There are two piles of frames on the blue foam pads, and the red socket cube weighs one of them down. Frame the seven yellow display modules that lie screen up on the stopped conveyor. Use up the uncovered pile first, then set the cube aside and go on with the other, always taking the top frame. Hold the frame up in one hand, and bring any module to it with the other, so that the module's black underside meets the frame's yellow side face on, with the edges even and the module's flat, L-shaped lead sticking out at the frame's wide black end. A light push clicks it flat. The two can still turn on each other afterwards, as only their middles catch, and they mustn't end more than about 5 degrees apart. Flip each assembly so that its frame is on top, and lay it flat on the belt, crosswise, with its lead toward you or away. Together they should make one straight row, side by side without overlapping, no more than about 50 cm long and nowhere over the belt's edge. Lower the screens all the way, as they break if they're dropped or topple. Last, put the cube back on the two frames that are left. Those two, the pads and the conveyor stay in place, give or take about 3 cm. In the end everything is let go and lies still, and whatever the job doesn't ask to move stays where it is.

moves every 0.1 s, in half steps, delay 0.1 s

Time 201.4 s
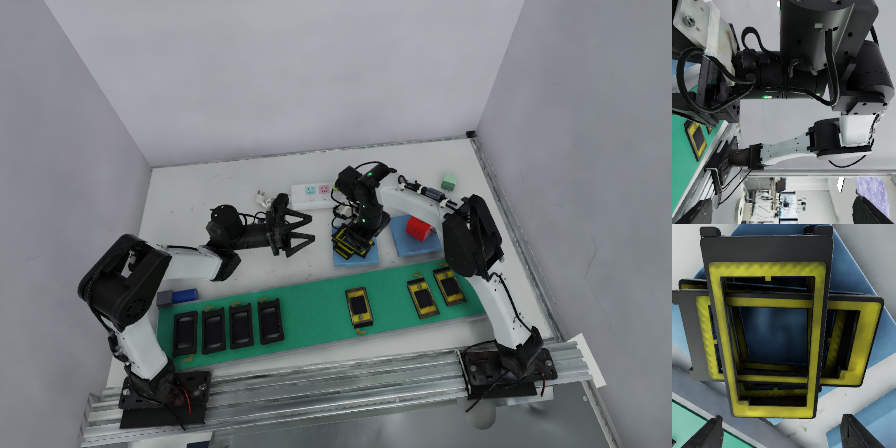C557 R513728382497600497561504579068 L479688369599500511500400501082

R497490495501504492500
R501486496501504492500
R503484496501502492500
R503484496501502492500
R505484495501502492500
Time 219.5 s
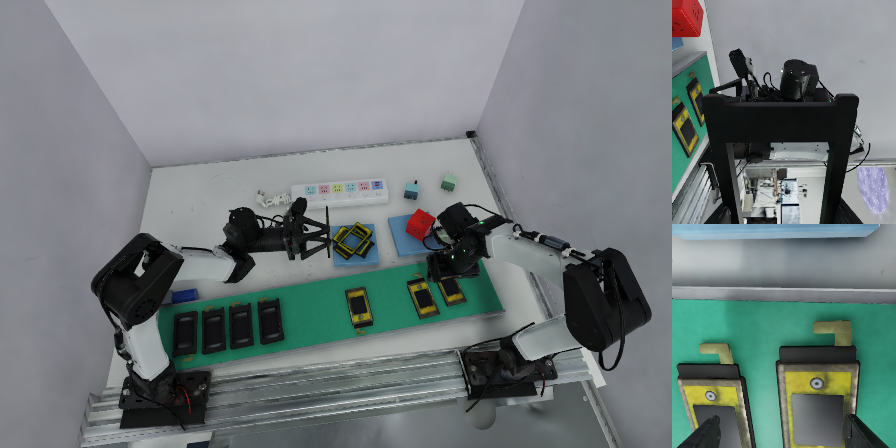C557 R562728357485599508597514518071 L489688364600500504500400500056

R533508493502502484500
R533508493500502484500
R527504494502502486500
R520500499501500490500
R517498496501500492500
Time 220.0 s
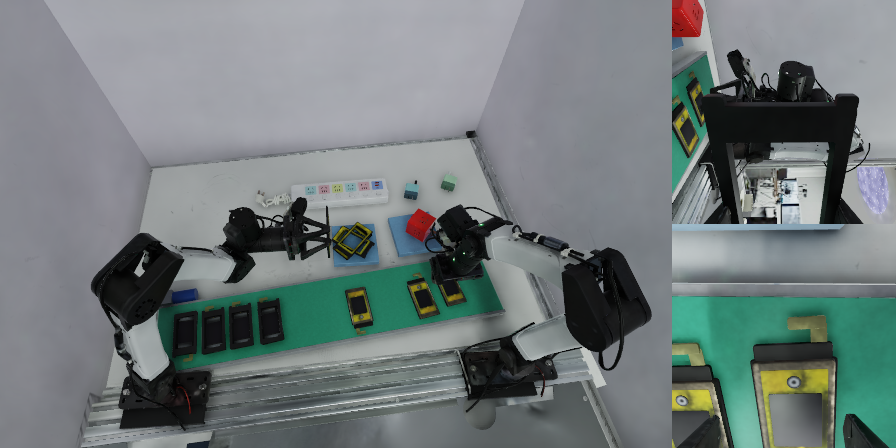C557 R565730356491599509598507518071 L489688364600500504500400500056

R517498496501500494500
R513498496
R513498496
R511498496
R509498497
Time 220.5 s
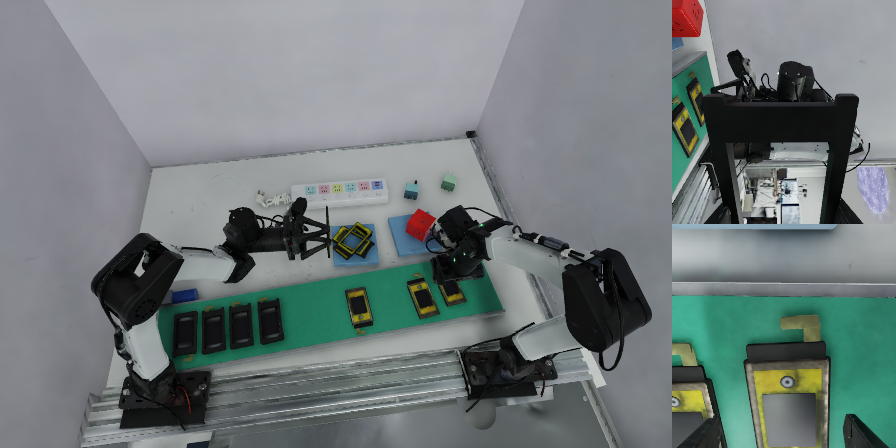C557 R566730356493599509598505518071 L489688364600500504500400500056

R507498497
R504500499
hold
hold
hold
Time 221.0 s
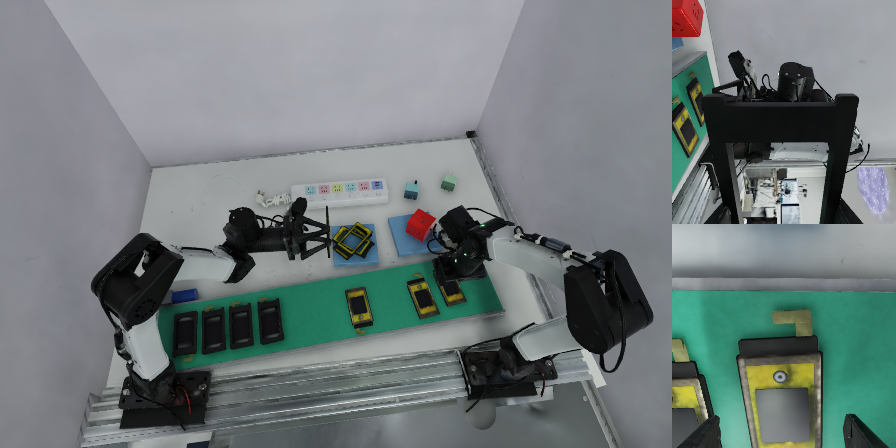C557 R567730356494599509598504518071 L489688364600500504500400500056

hold
R500506502498498500500
R497510504494494497500
R497520504491492495500
R497526506489490494500
R495524507489490494500
R492512513494492497500
R491508517496494497500
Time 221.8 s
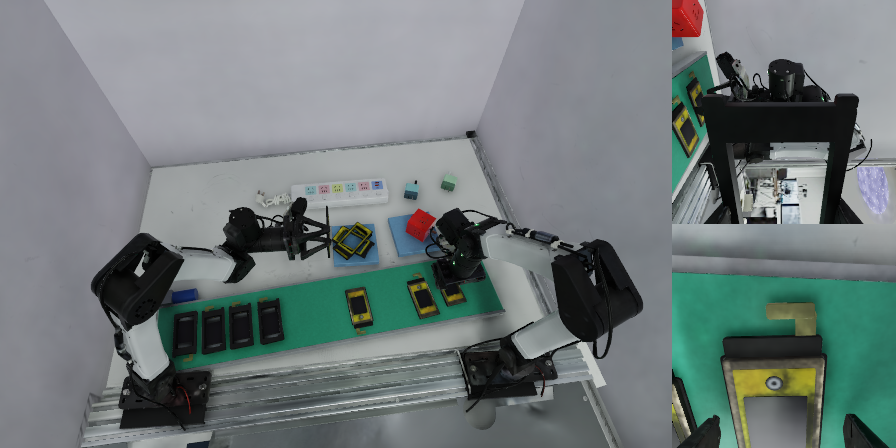C557 R568734354498600501597502523071 L489688364600500504500400500056

R489508519496496499500
R489510519496498497500
R491510517496500499500
R491506517498500500500
R489502517
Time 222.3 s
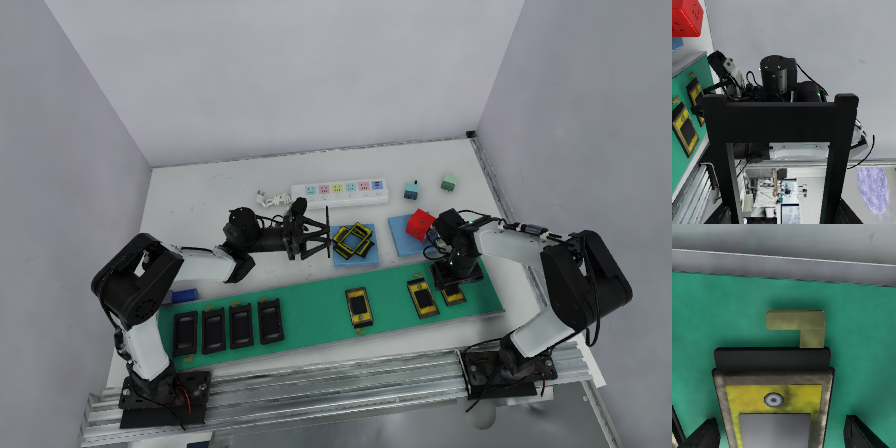C557 R568736354500600498597501524071 L489688364600500504500400500056

R489502517
R489502517
R490502515
R490502515
R492502513
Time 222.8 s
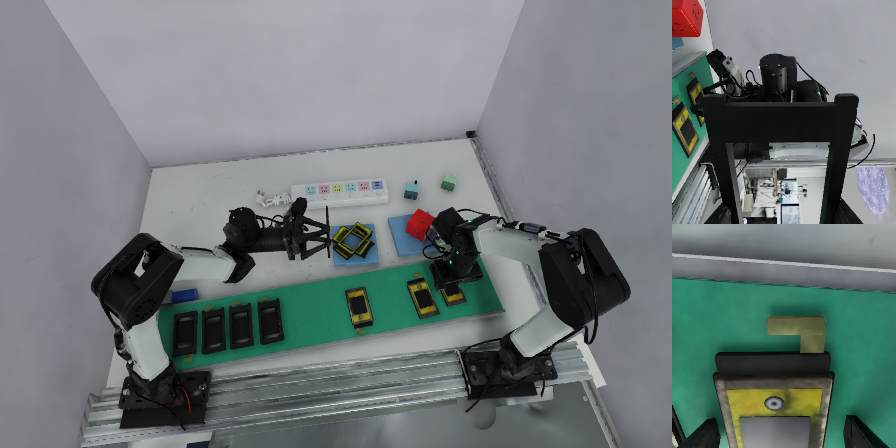C557 R568736355500600497597501524071 L489688364600500504500400500056

R492502511
R495502507
R495502505
R497502506
R495502503
R497502504
R497502504
R497502504
R497502504
R497502504
R497502504
R497502504
R497502504
R497502504502500500469
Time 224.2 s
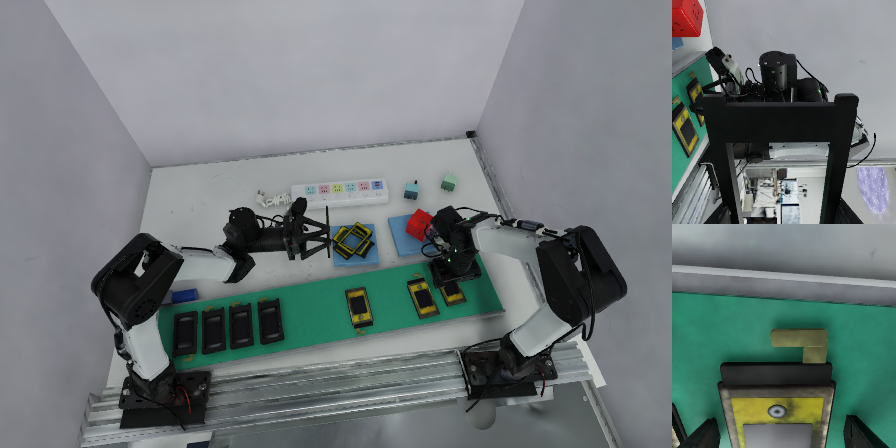C557 R567736356500600497597501524071 L489688364600500504500400500056

R497502504502500500469
R498502500500500500480
R502502498500500500486
R502502500500500500486
R502502498500500500486
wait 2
R500496498
R500492498504500501490
R500480500508500503490
R500466500511500506490
R502454500511500506490
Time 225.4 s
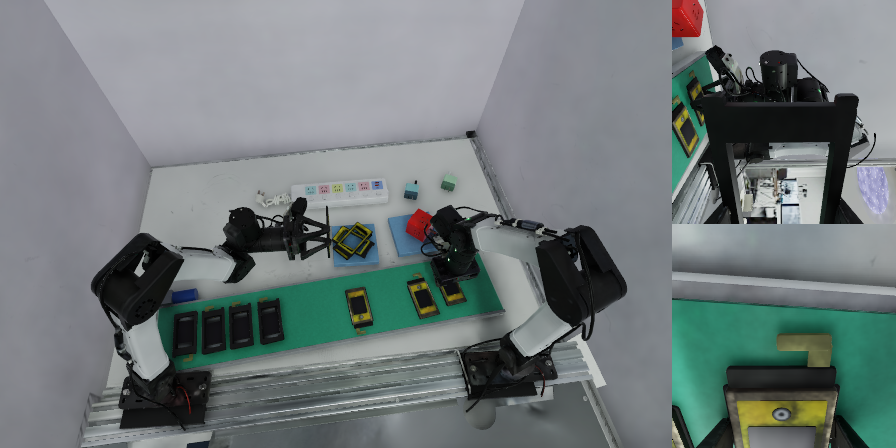C557 R567736357499600499597501524055 L489688364600500504500400500057

R503444494510500503490
R500442486501500504490
R496442483495500507490
R477438489491502519490
R459436490491504531490
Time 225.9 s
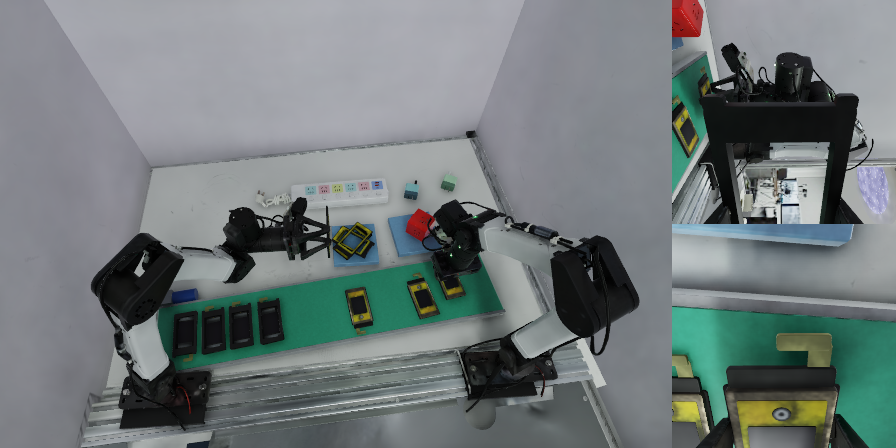C557 R565730359495600505597503524055 L489688364600500504500400500057

R441434491489504545490
R429434489486504553490
R420430492485506558490
R414428493485506562490
R410428495484506564490
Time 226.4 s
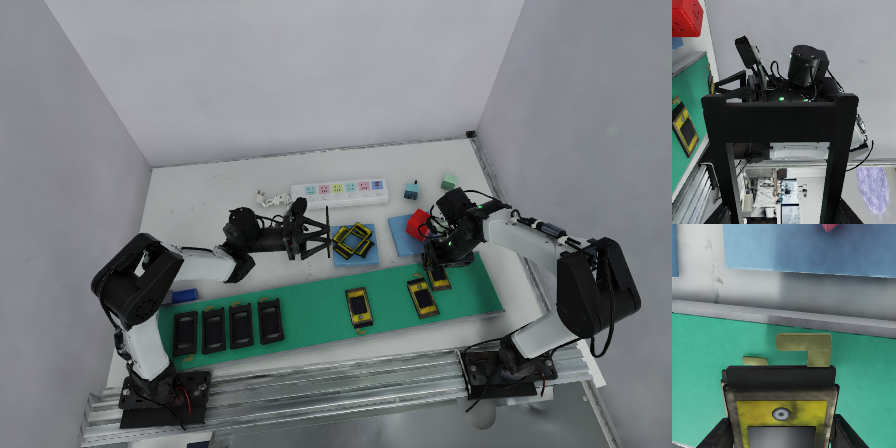C557 R555723361472596503594527521055 L489688364600500504500400500057

R407428498486504565490
R404426504488504567490
R404424508490504567490
R402424508488504569490
R402422510490504569490
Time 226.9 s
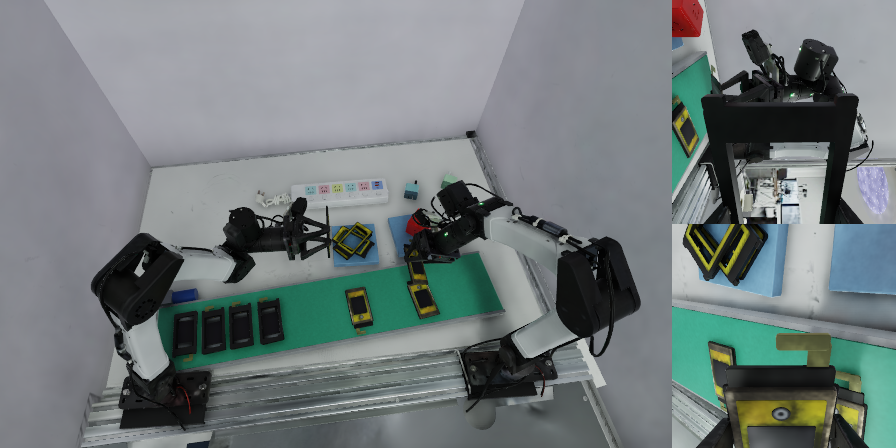C557 R541715363443582500581557515055 L489688364600500504500400500057

R402422508487504571490
R404426504487502571490
R404432496486500569490
R404432494486496569490
R404426496488496569490
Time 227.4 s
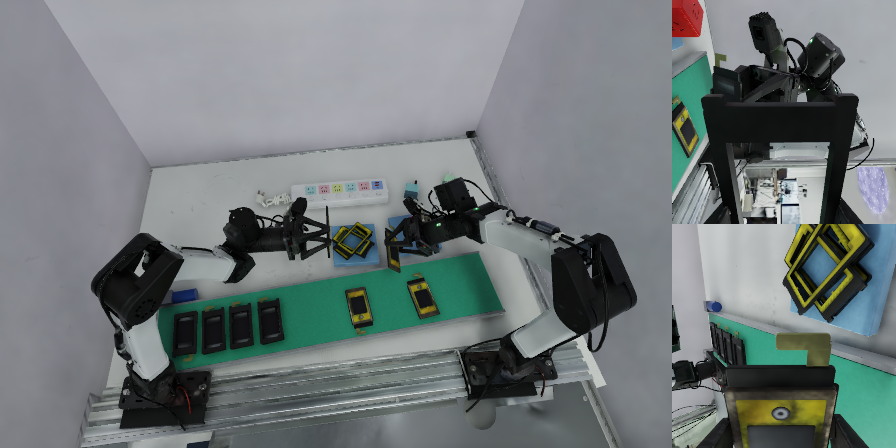C557 R526706368418557502557582507055 L489688364600500504500400500057

R405420500490496569490
R407416500492496570490
R409412499494496570490
R434422496498494554490
R443422491501494549490
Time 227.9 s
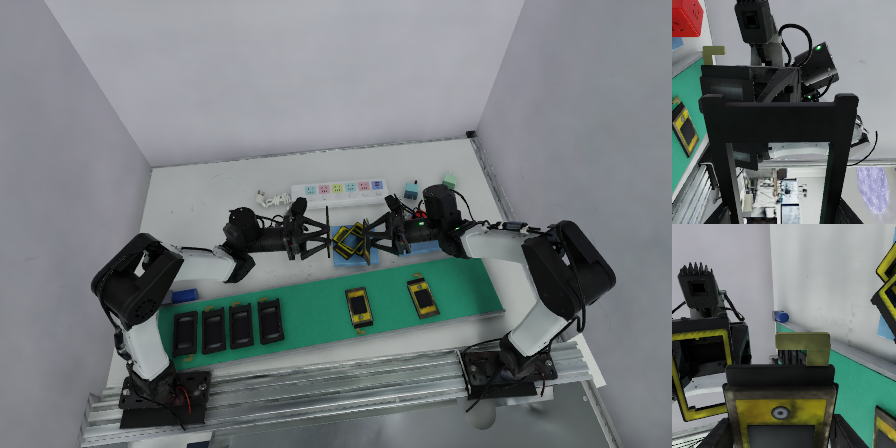C557 R510701371404527503527596499055 L489688364600500504500400500057

R451422489504492543490
R452430485504492539490
R456450481502492529490
R464456483503494523490
R470456487504496517490
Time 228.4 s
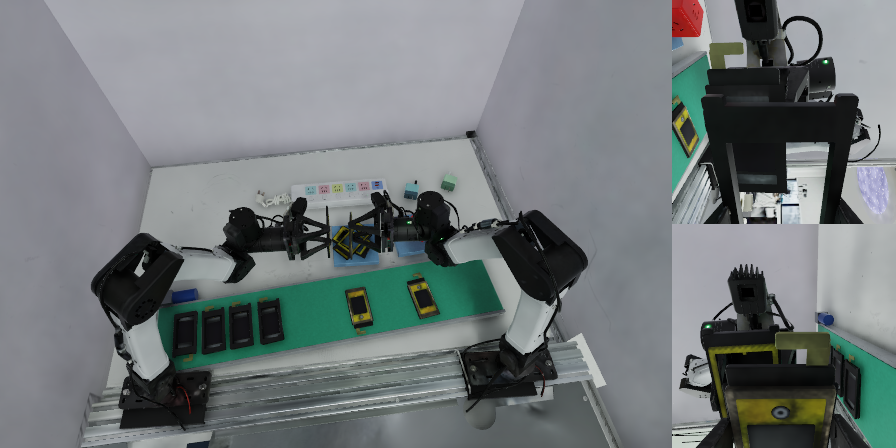C557 R501694371400507502507600497055 L489688364600500504500400500057

R473458490506498513490
R473462494504500511490
R478464497507500509490
R476466498507500509490
R476468500507500507490
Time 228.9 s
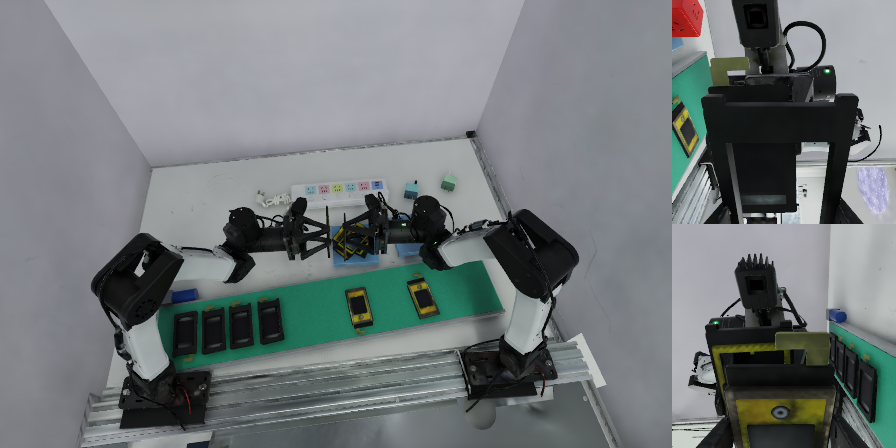C557 R498693370400503501503600496055 L489688364600500504500400500057

R476468500507498507490
R480468499507498507490
R486468498507498505490
R488470496507498505490
R488468496507498505490
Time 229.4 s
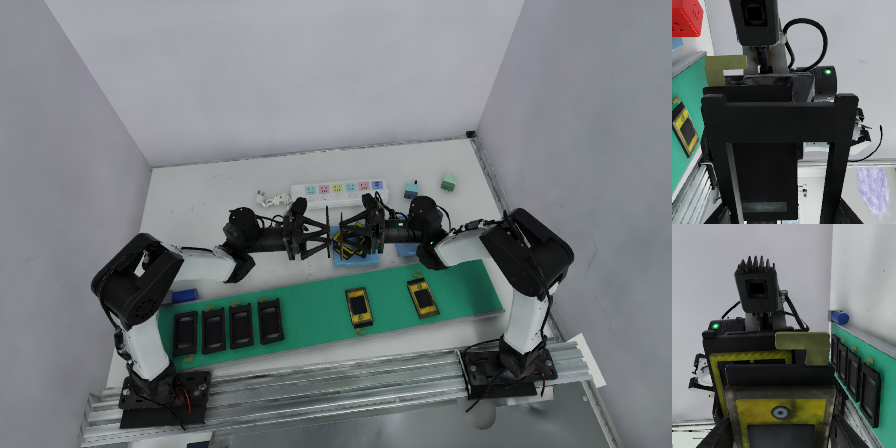C557 R496693370400502501502600496055 L489688364600500504500400500057

R488468496507498505490
R490472497507498505490
R496478497506500503490
R500484498
R502486500
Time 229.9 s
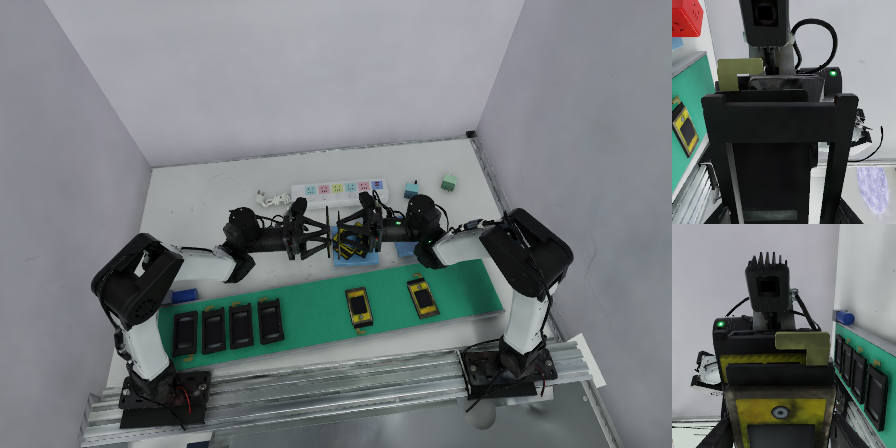C557 R494691370400501500501600497055 L489688364600500504500400500057

R502486498
R502490498
R500496498
hold
R500506500
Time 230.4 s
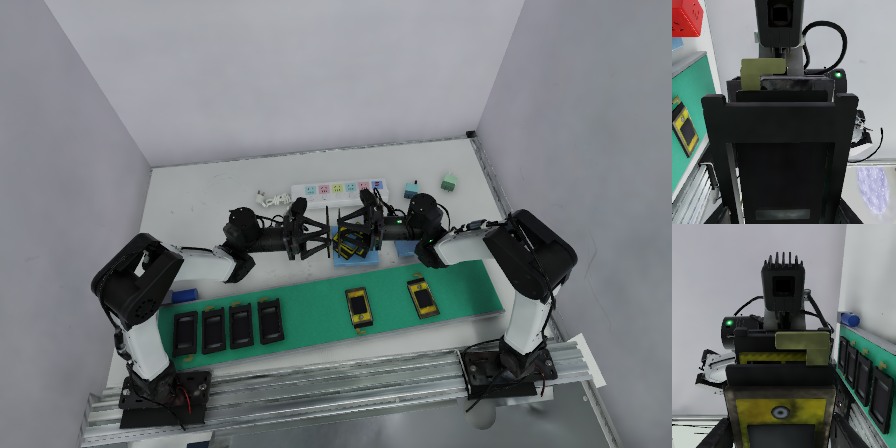C557 R494688370400499501499600500055 L489688364600500504500400500057

R500506500
R500506500
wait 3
R500502500 L502500498
R500502500 L503500496
R500500500 L503500496
hold
R496500497 L505500495
R495500495498498502490 L505500493500502500490
R493500493 L508500489
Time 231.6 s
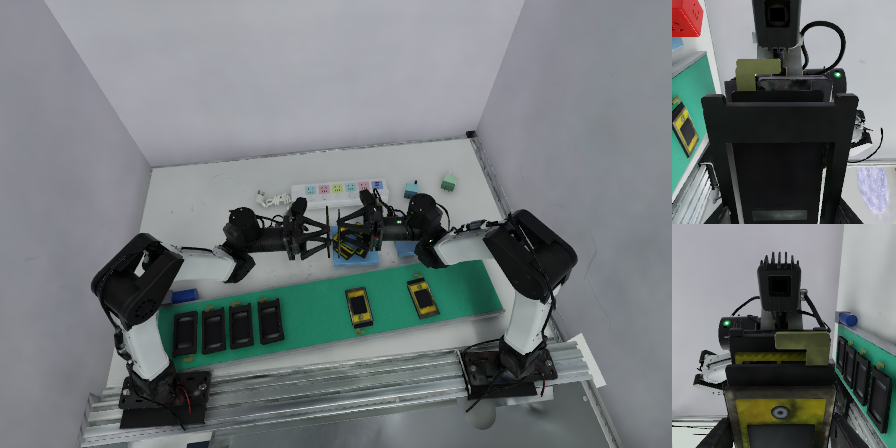C557 R494689369400500501500600499056 L489688364600500504500400500057

R493500491498496502490 L510500487
R490500486500494502490 L515500480500506500490
R487500480498492502490 L520500473500508500490
R484500473498492502490 L521500469500508500490
R482500471498490502490 L521500471500508500490
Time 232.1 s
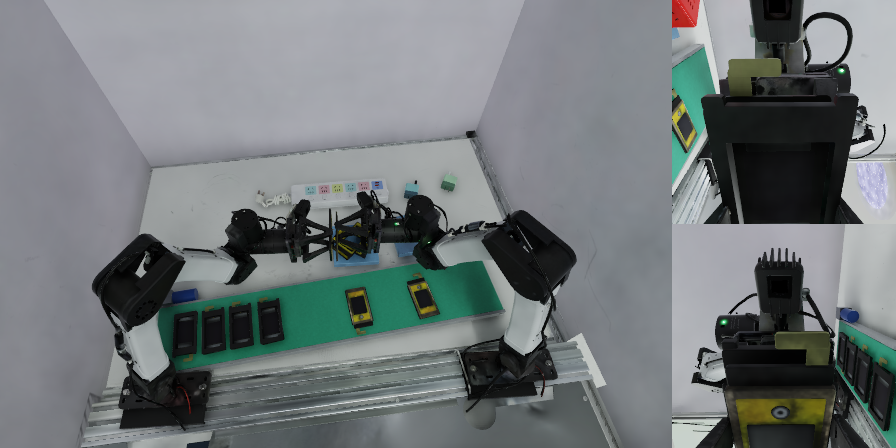C557 R493689367400500499500600499056 L491688362600500501500400500057

R479498466500488502490 L523496469502508500490
R475498464500488502490 L527496466502510498490
R469496453500484502490 L535494457502512498490
R464496444500482502490 L542492448502516498490
R464496444500482502490 L540492449502514498490
R464496446500482502490 L540492449502514498490
R470496455500484502490 L532494460502512498490
R477498462500486502490 L525494465502510498490
R480498469500488502490 L523496471502508498490
R484498473500490502490 L518496476502506498490
R484498473500490502490 L520496475502506500490
R487498478500492502490 L515496480502506500490
R490500482500492502490 L513498484
R494500487500494502490 L508498487502504500490
R496500489 L505498493502502500490
R495500491 L505498493
R496500489 L505498491
R495500491 L505498491
R496500489 L507498491
R496500489 L505498491
R495500491 L507498491
R495500491 L505498491
R495500491 L505498493
R495500491 L505498493
R495500491 L505498493
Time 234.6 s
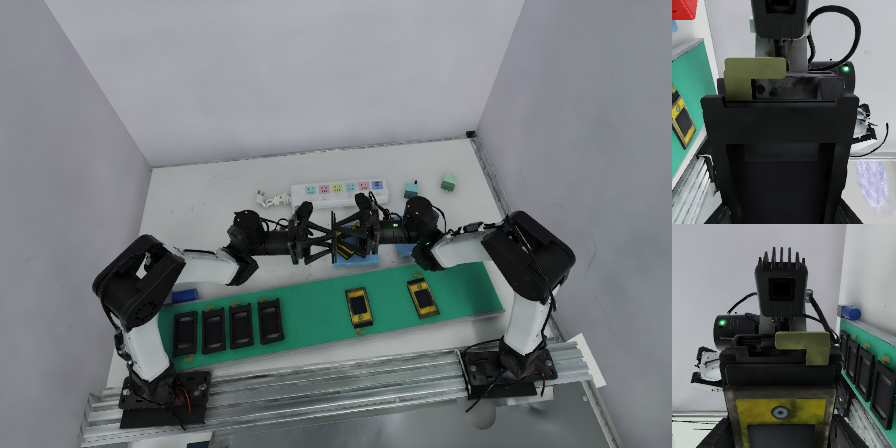C557 R492689367400500498500600499055 L492688361600500501500400500056

R495500491 L505498493
R497500491 L505498495
R497500491 L505500495
R497500491 L505500495
R497500493 L505500495
R497500491 L505500495
R497500493 L505500493
R500500500500500500514 L500498500500500500490
R505502507500502500513 L497498508
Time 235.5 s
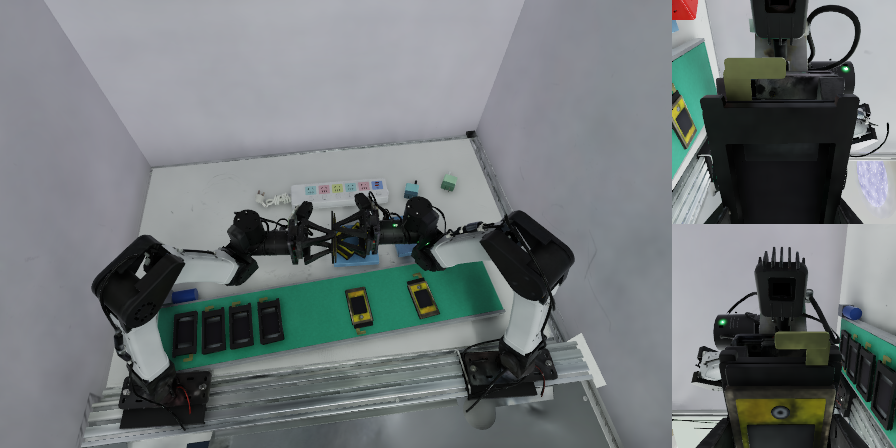C557 R492689366400499498499600499056 L492688361600501501501400500056

R508502513500504500511 L497498508
R511504520498506498500 L495494507
R526504530498510498500 L495494507
R539504540498512498500 L497494508
R550510546495516491500 L491494507
R560516547494518487500 L485494508
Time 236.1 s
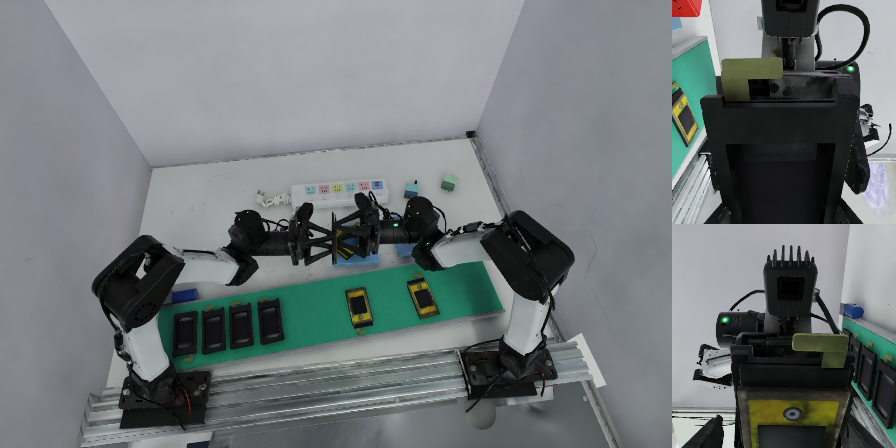C557 R493688368400499498499600500067 L492689360600502500502400502056

R549530540488522472500 L473500504501496504490
R538540530484522461500 L464506501502494512490
R527554524479524450500 L461520488500494526490
R522566530476528442500 L456536481498492538490
R516574531477530438500 L457558477495490550490
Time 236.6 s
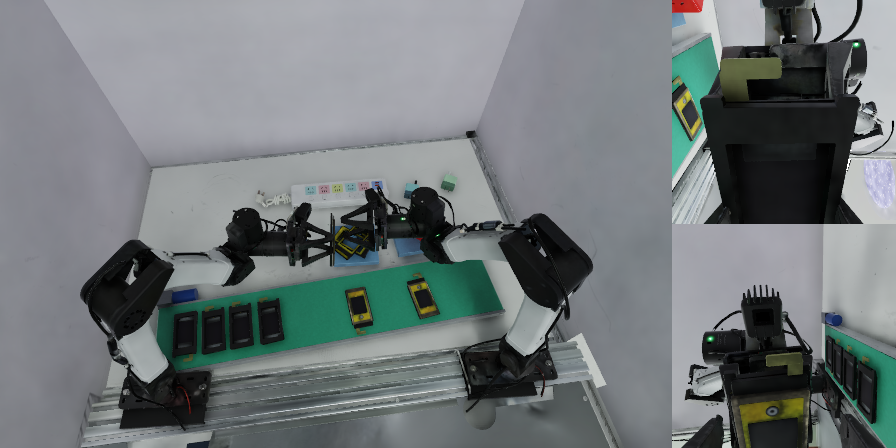C557 R497691372401514505513599493067 L490686357600508499508400499056

R517580525476530434500 L457580475491488557490
R521582519476528432500 L458594471489486563490
R527582520476530432500 L458596469488488565490
R532580519476528432500 L461588466490488565490
R534586517476528430500 L462576470493488564490
